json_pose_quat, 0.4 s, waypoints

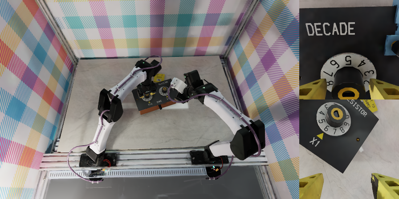R 326 -160 175, 52 24 -82, 78 -54 33, 56. L 347 32 122, 1 0 -100, 29 -96 0, 47. Camera -162 21 959, 49 -1 -87, -2 -100 -1
{"right": {"position": [0.326, -0.160, 0.175], "rotation": [0.029, 0.826, 0.480, 0.295], "gripper": 0.056}, "left": {"position": [0.347, 0.032, 0.122], "rotation": [0.001, -0.989, -0.148, -0.005], "gripper": 0.047}}

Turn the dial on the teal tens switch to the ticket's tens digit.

{"right": {"position": [0.325, -0.161, 0.174], "rotation": [0.029, 0.826, 0.480, 0.294], "gripper": 0.057}, "left": {"position": [0.347, 0.031, 0.122], "rotation": [-0.001, -0.989, -0.149, -0.004], "gripper": 0.000}}
